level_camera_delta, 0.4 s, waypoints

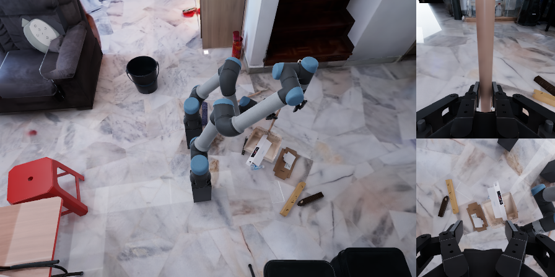R 449 1066 892, -5 100 -3, -67 -1 74, 60. L 517 1541 1186, 89 43 -18, -18 -4 -98, 17. Camera 1971, 0 84 54, 100 0 0

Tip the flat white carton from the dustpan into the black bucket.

R500500500500500500501 L463462696497452504483
